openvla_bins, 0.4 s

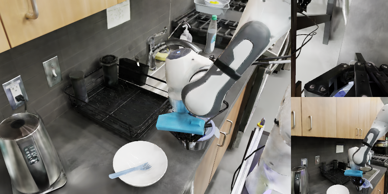R 146 166 859, 17 83 53, -91 -7 40, 0. Camera 726, 0 -80 -60

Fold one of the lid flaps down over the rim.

128 128 128 128 128 128 0
